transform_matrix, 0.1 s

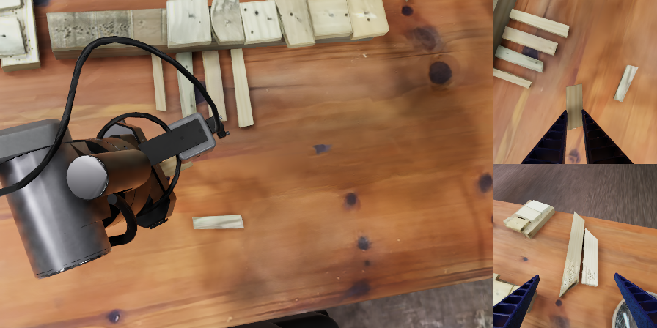R 533 -321 189, 76 21 -61, 27 -96 1, 103. L 292 123 57, 16 -42 -89, -95 -32 -2, 22. Camera 186 162 844, 12 -18 -98, -15 -97 16
right matrix: 0.585 0.271 0.765 0.533 0.171 -0.963 0.211 -0.321 0.793 0.008 -0.609 0.189; gripper: 0.103
left matrix: 0.281 -0.946 0.160 0.292 -0.847 -0.323 -0.423 0.123 0.452 -0.017 -0.892 0.057; gripper: 0.022

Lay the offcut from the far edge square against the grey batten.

left matrix: 0.413 -0.880 0.235 0.317 -0.789 -0.474 -0.390 0.138 0.455 -0.025 -0.890 0.055; gripper: 0.000
